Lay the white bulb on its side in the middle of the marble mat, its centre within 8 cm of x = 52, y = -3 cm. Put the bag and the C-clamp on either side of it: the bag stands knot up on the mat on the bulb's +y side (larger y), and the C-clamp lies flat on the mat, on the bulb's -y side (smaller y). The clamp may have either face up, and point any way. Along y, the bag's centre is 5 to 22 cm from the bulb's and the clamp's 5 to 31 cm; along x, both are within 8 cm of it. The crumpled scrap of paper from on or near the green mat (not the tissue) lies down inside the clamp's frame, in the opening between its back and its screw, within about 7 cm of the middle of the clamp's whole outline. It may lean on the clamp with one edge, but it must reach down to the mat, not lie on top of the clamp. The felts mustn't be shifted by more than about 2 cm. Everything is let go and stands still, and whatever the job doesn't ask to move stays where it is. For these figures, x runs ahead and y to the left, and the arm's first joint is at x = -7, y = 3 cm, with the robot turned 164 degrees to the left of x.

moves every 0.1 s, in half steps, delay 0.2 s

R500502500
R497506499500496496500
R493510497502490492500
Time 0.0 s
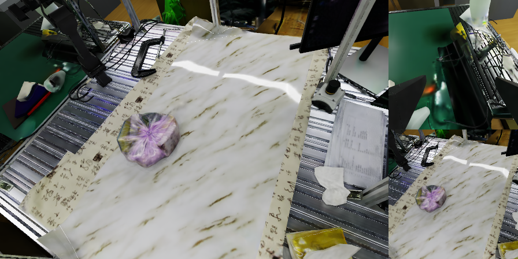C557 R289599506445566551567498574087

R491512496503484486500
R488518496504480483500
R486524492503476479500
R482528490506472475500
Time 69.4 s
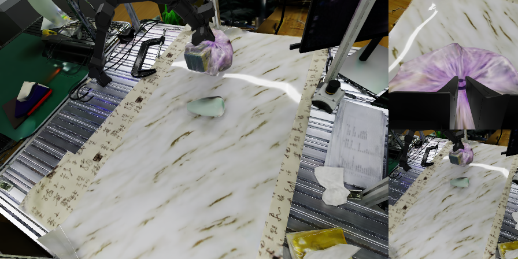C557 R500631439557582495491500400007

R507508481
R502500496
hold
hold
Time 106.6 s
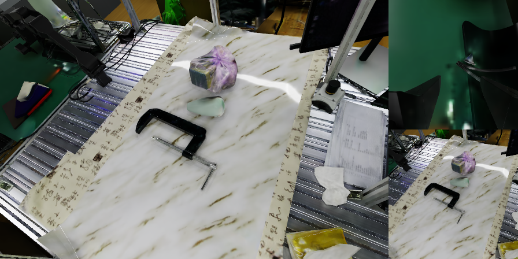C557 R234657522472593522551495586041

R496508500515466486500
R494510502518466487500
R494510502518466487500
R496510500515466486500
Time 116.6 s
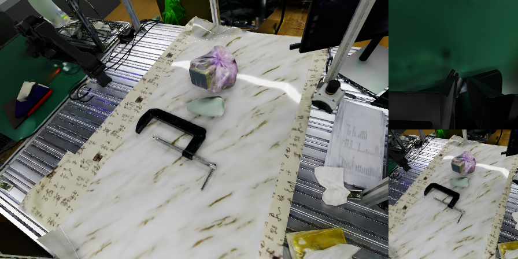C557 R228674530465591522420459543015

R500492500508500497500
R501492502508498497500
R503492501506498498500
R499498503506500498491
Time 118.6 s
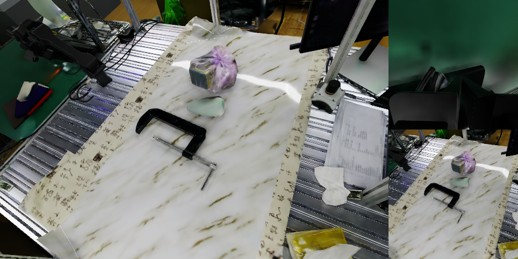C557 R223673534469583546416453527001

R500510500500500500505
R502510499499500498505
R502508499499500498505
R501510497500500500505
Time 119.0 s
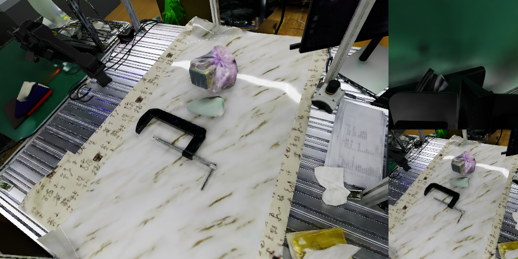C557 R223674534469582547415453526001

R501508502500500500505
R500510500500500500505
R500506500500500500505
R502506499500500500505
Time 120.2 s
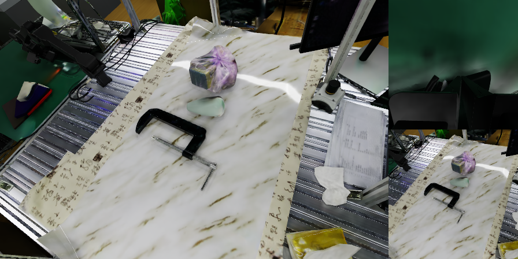C557 R223676534469583547415454526001

R507500496496498498505
R507502493498500497505
R505498492499500498505
R505500492498500497505
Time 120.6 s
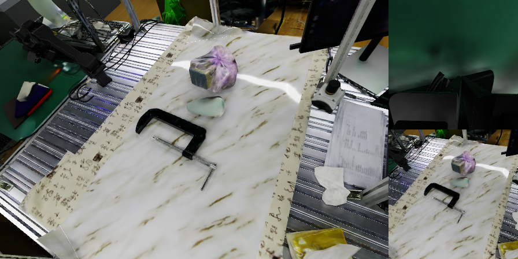C557 R224676533471584545414456527001

R505500492496498498505
R506498494496498498505
R505500497498500497505
R504500495498500497505
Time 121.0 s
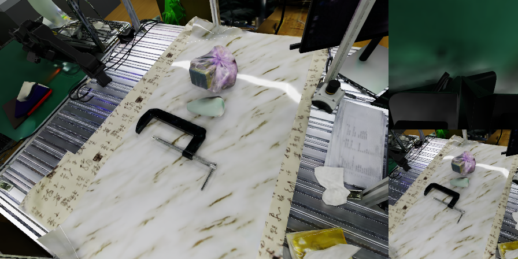C557 R226676532473586543413459527001

R504500495498498497505
R507502493496498498505
R504500495497500499505
R504500495497500499505
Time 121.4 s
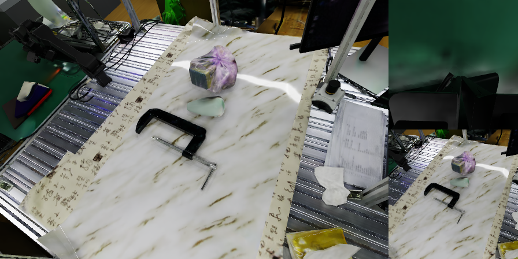C557 R227676531474587541412461527001

R504498495496498498505
R506498494497498495505
R504500495498500497505
R505500497499500498505
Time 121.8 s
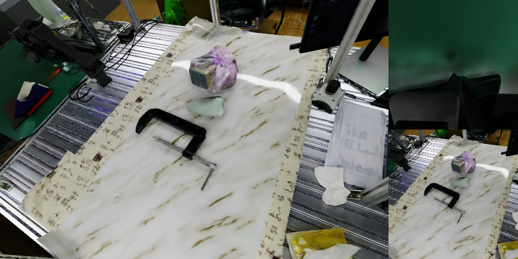C557 R228676530475589539411463527001

R506502494496498498505
R507500493496498498505
R504500495499500498505
R505500497499500498505
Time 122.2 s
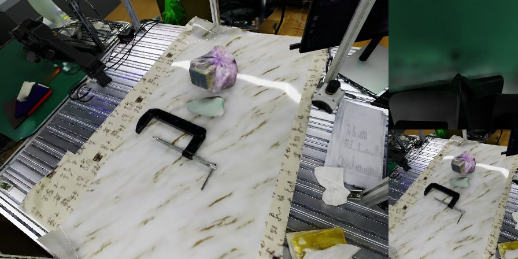C557 R229676529477590537410465528001

R507502496496500498505
R508502495495498496505
R504500495498498497505
R499500498500500500505
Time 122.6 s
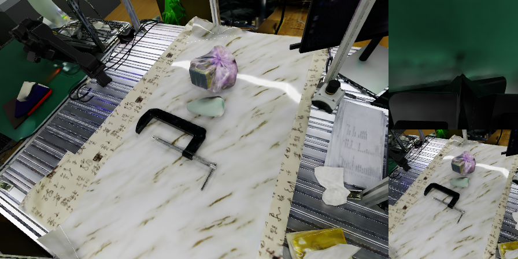C557 R230676528478591535410467528001

R499502498500500500505
R502502499500500500505
R500500500500500500505
R500502500500500500505
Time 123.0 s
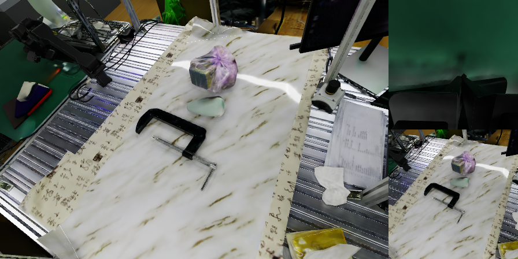C557 R230676527478591535409468528001

R500500500500500500505
R500500500500500500505
R500500500500500500505
R500498500500500500505
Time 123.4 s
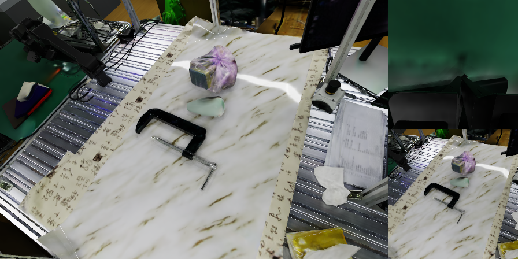C557 R230676527478591535409468528001

R502492496500500500505
R504482495500500500505
R507484496492504505505
R506486498483508511505
R506492501486506509540
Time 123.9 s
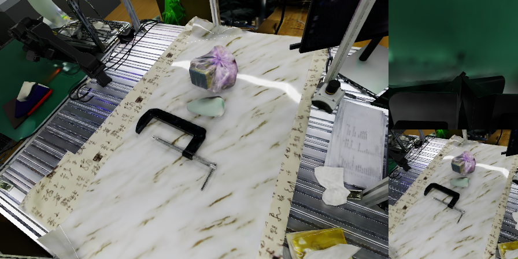C557 R230674527478591535409468528001

R502496499495502503540
R499500498500500500527
R499500498502500499505
hold
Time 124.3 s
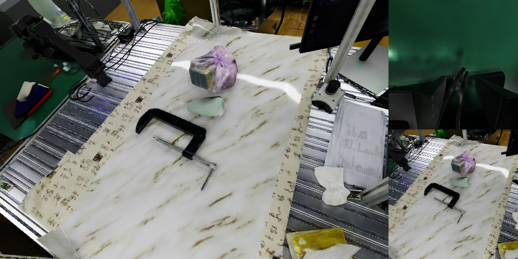C557 R231672527475593528412466534041

hold
hold
hold
hold
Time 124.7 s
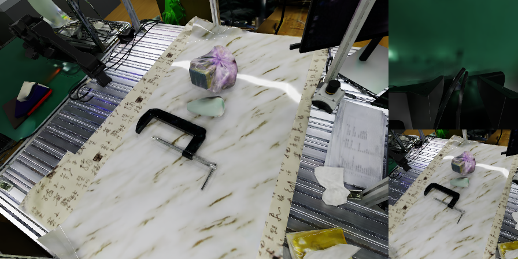C557 R231672527475592529412466534042

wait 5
R497500502499502503464
R492498503502504506464
R489498502502506506478
R492498503502506506500
R492498503503506505505
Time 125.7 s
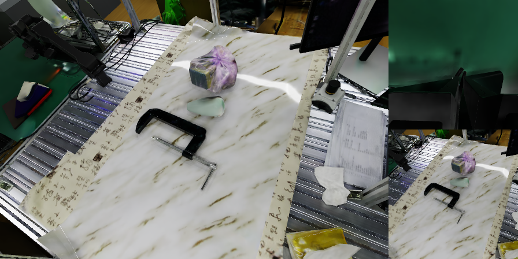C557 R231672527474592530413464535003

R492498503503506505505
R494498502502504503505
R494500502499504503505
R492500503500504504505
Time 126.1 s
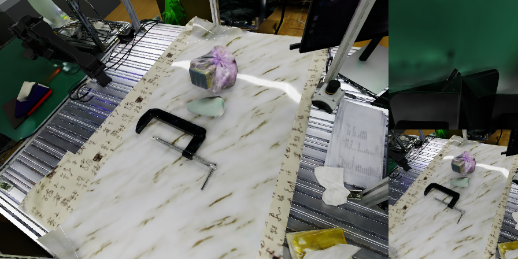C557 R229672527472590533416460537000

R490500504502504506505
R493504504502506503505
R492500505502506503505
R492500505500506504505
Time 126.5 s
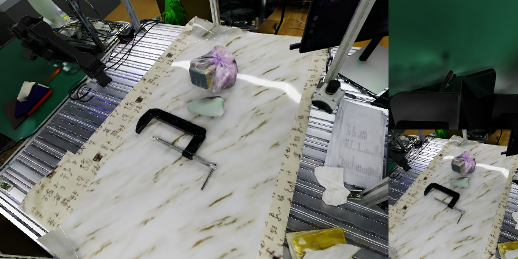C557 R228672528470589534418458539000

R492500505502506506505
R494500502502502503505
R495502503501502502505
R493504504502504503505
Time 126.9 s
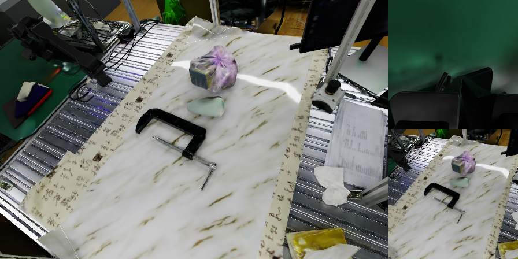C557 R226672529469588536421455542000

R492504505500506504505
R493504504500504504505
R492504503500504504505
R493504504502504503505
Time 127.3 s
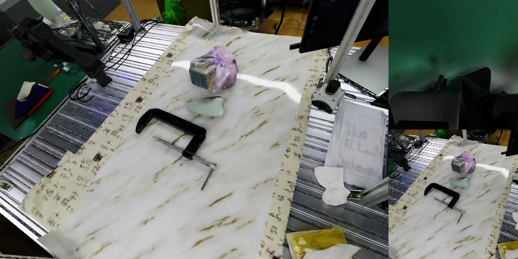C557 R225673530468587538423453543000

R492502505502504503505
R496502505502504503505
R497504502501502502505
R499508503500500500505
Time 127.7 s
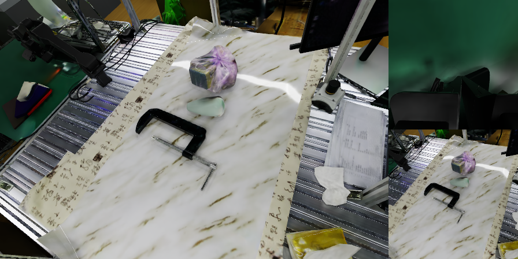C557 R223673531467586540426450545000

R498508504500500500505
R499510503500500500505
R499508503498500501505
R499506503500500500505
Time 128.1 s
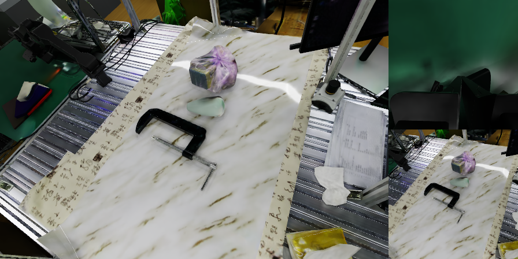C557 R223675531467585540426450545000

R502504506500500500505
R502502506500500500505
R504504507500500500505
R502504506500500500505
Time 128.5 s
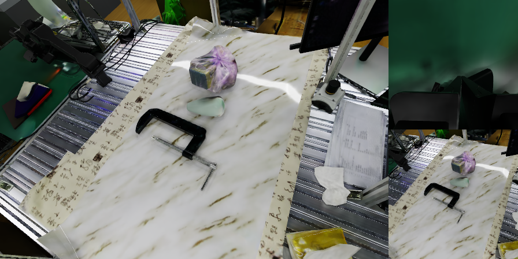C557 R223676532467585540426450545000

R503504505500500500505
R503498508500500500505
R504500507500500500505
R504500510500500500505
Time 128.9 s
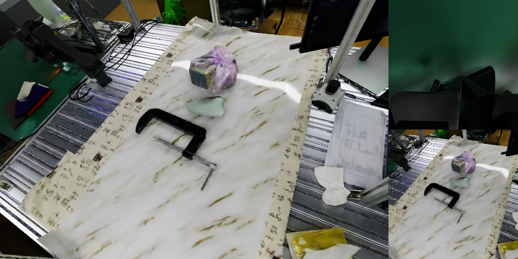C557 R224676533467585541427450545000

R504502507500500500505
R502500506500500500505
R503500505500500500505
R505500508500500500505
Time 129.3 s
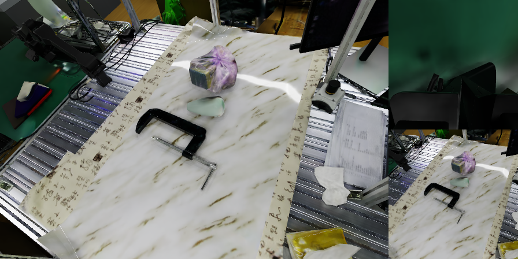C557 R225676535467585541427450546000

R505500508500500500505
R503500508500500500505
R503500508500500500505
R503500508500500500505
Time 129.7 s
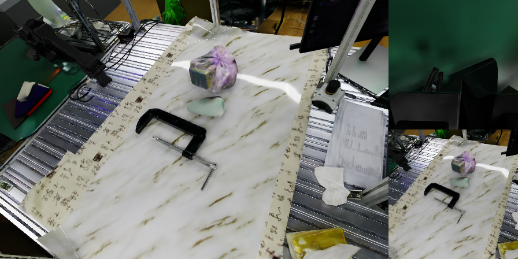C557 R225676536467585541427450546000

R504502502500500500505
R504500502500500500505
R506502498499500498505
R505498497500500500505
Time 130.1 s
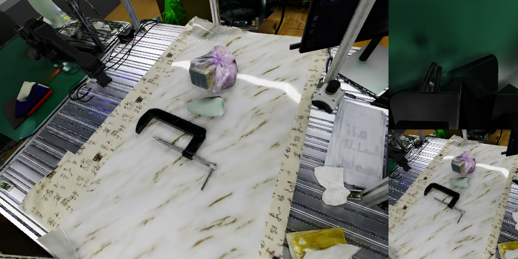C557 R226676537467585541427450546000

R505500497500500500505
R505502497500500500505
R507500496500500500505
R505500497500500500505
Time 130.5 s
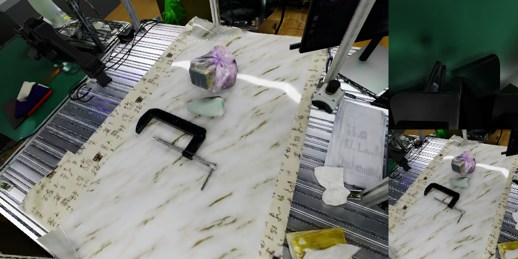C557 R227676537467585541427450546000

R504500495500500500505
R505500492500500500505
R505500492500500500505
R503498493500500500505
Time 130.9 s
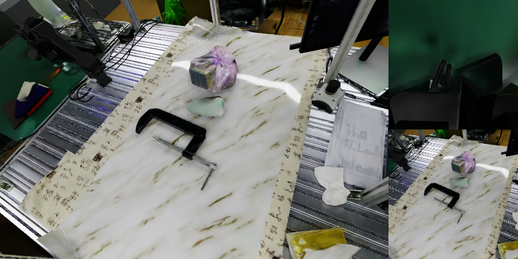C557 R228676536467585541427450546000

R505500492500500500505
R505500492500500500505
R502502496500500500505
R500500500500500500505
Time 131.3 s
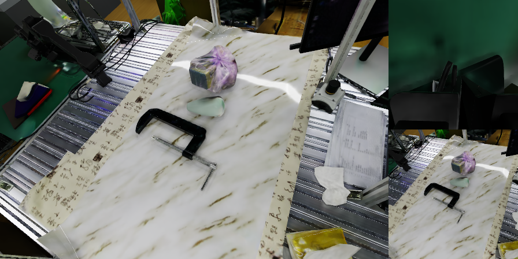C557 R229676534467585540426450545000

R501500502500500500505
R500500500500500500505
R499500503494506502505
R497498507489512502505
R499500506491510501505
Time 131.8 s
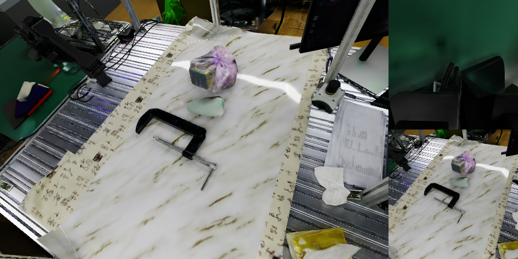C557 R229676534467585540426450546000

R502500503491510501505
R505502504489510502505
R502500503491508501505
R506502501494504499505
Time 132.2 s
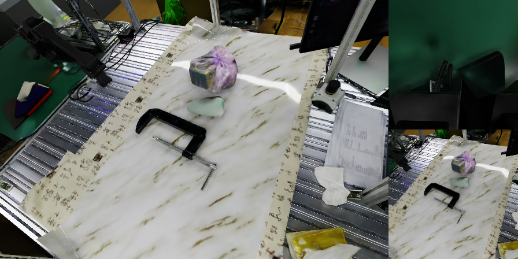C557 R229676535470588538431453554000

R505500497496500498505
R506502494498500497505
R506500494498500497505
R506500491496500498505
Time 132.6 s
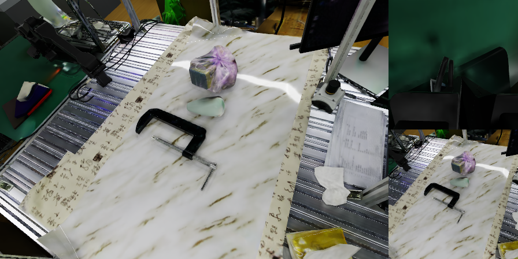C557 R230676535471589535432455558000

R505498492496498498505
R505500492496498498505
R505500492498500497505
R505502492498500497505
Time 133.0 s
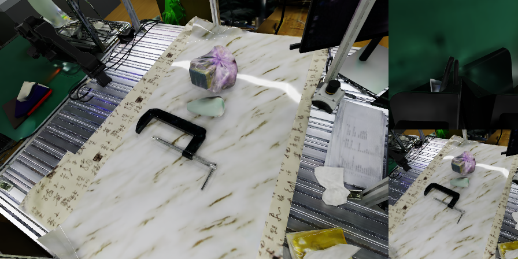C557 R231676534473590533431458559000

R504500495498500497505
R506500494496500498505
R505500492496500498505
R506500491496500498505
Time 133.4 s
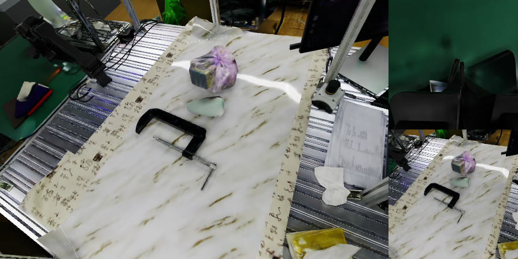C557 R232676532475591532430460559000

R505500497499500498505
R504500495499500498505
R505500492496498498505
R506500491495498496505
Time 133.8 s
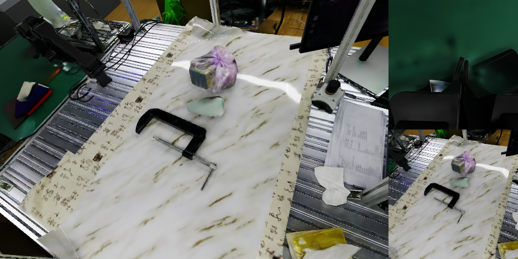C557 R233676532476592530430462560000

R504500495496500498505
R504500495499500498505
R506502494498500497505
R508502495495500496505
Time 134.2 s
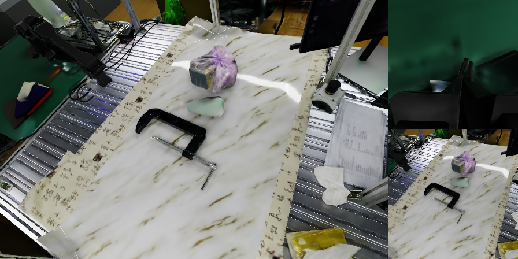C557 R234675530477593528429465561000

R506500494496500498505
R506500494499500498505
R506502494499500498505
R508502495496500498505
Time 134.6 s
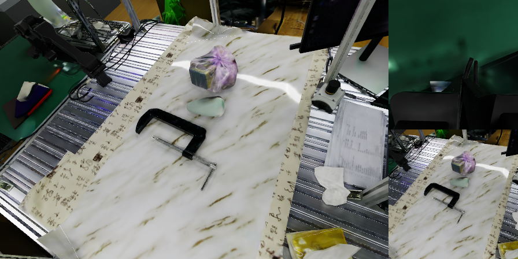C557 R235676529479594526428467561000

R506500494497500499505
R506500494498500497505
R506502494498500497505
R507498496496500498505
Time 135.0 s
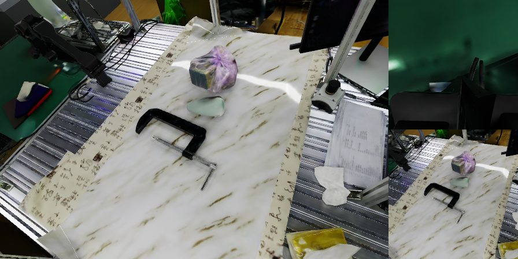C557 R236676528480595525428469562000

R505500497497500499505
R502498499499500498505
R501500497500498500505
R500500500500500500505
